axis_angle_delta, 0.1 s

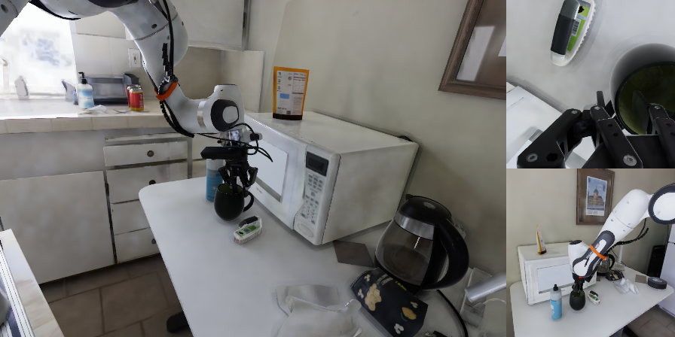R 663 32 105, 6 -20 -98, -26 94 -21, 37. Camera 69 -517 526, 71 60 -38, 67 -74 9

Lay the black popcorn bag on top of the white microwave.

position: 0.0 0.0 0.2; rotation: 0.90 0.07 -0.42 0.2; gripper: 3.6
